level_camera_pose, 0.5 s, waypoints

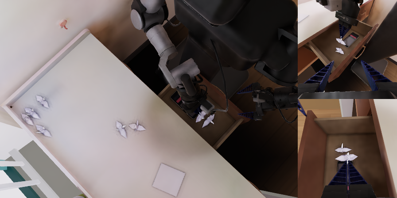R 225 1295 221, 42 81 -41, -71 1 -71, 5. L 390 1238 252, -78 63 1, 3 2 100, 91. Camera 1250, 0 98 21, 100 0 0
R556824305542581459429501429005 L597809313422563501503502600091

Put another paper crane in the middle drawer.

R558832305541581459430500429003 L600810317421562500501501600091
